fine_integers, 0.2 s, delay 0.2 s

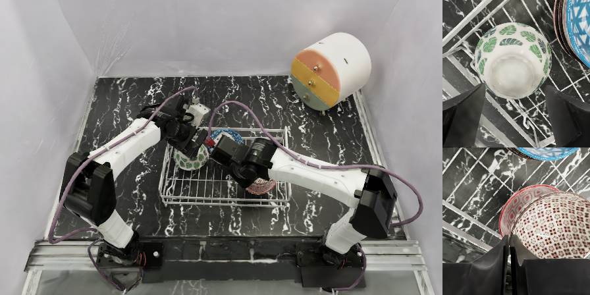R 194 -50 155, 45 11 -89, 64 -73 23, 4. L 324 136 118, 36 -31 -88, -64 -77 1, 72. Camera -194 8 960, 52 2 -85, 0 -100 -2
19370,-4982,15541,27663,11229,7157,357,32362,13556,11838,27175,-9775,6833,7165

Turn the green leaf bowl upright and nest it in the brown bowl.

19102,-4517,14012,28213,11212,7578,0,33403,13156,10746,26931,-9710,7416,7112
